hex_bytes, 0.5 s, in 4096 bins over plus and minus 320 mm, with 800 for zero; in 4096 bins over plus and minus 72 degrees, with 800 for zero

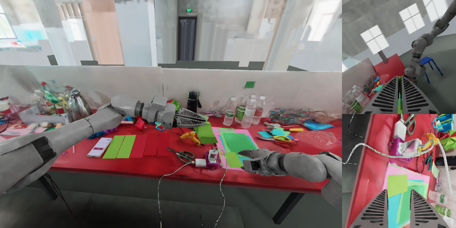R 351 541 481, -11 71 70, -10 -70 70, 58. L 123 301 464, 98 15 -14, -20 48 -86, 6. Base. Camera 612, 0 50 87, 100 1 0

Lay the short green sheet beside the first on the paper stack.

8008008008008008008067F47FB7D37F37F880BFFF800800800
